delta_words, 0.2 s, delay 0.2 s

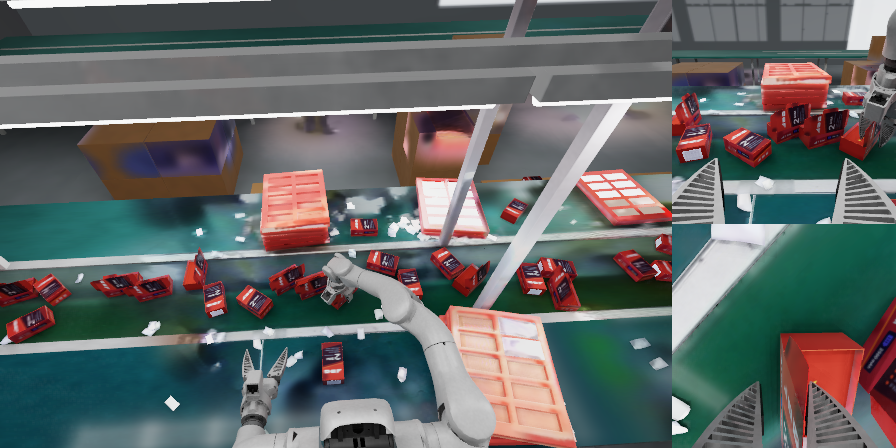R 18 1271 754, 10 97 24, -76 -8 65, 47. L -248 1094 436, -5 36 93, 100 0 5, 119. Camera 1324, -1 73 68, 100 2 0

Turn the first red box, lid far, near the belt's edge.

R down 10 near 1 tipnear 1 close 47
